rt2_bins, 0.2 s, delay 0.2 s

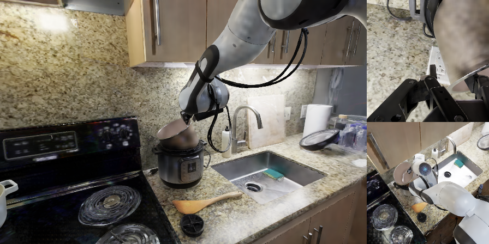R 779 13 462, 64 -13 -76, -3 98 -19, 42. Camera 3 423 675, 88 -42 -24, -43 -90 -2

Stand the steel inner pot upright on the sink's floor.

0 128 128 128 127 128 128 254
